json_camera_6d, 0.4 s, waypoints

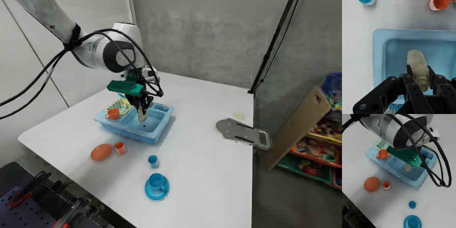R -141 -13 620, 0 79 61, -94 -21 27, 27. Camera 564, 0 -78 -63
{"arm": {"position": [-0.141, -0.013, 0.620], "rotation": [-0.345, 0.577, -0.740, -0.938, -0.211, 0.273], "gripper": 0.027}}

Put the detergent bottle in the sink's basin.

{"arm": {"position": [-0.159, 0.007, 0.693], "rotation": [-0.354, 0.587, -0.728, -0.935, -0.219, 0.278], "gripper": 0.000}}
